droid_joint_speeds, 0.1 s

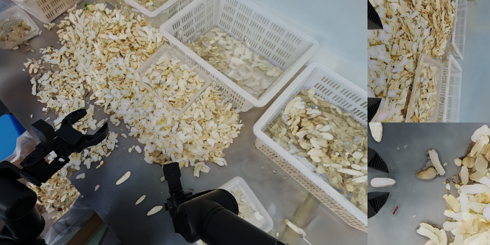R joints 47 -149 -32 -130 -142 24 -28, 332 -132 37, 14 10 -99, 60 -80 0, 28. L joints 3 7 10 -157 16 77 -3, 471 227 186, 95 -14 -29, -14 -99 2, 94. Camera 312 -155 815, 36 15 -92, 38 -93 0

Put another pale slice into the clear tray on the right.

[0.20, -0.03, 0.03, 0.03, 0.04, -0.19, -0.08, 0.69, 0.00, 0.00, 0.00, 0.00, 0.00, 0.00, 0.00, 0.00]
